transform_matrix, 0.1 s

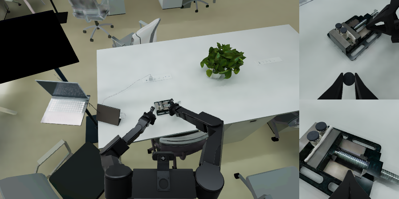R 626 -101 39, 62 46 -64, 59 -80 0, 0. L 524 37 94, 66 -39 -64, -52 -85 -1, 18. Camera -82 46 1257, 55 1 -84, 0 -100 -1
right matrix: 0.515 0.594 0.619 0.626 0.376 -0.805 0.460 -0.101 0.771 -0.004 -0.637 0.039; gripper: 0.000
left matrix: 0.544 -0.519 0.659 0.524 -0.340 -0.855 -0.393 0.037 0.767 -0.010 -0.641 0.094; gripper: 0.018

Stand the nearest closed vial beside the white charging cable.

right matrix: 0.549 0.599 0.583 0.609 0.397 -0.801 0.449 -0.104 0.736 -0.014 -0.677 0.015
left matrix: 0.562 -0.542 0.625 0.518 -0.361 -0.841 -0.404 0.046 0.744 0.001 -0.668 0.061; gripper: 0.010
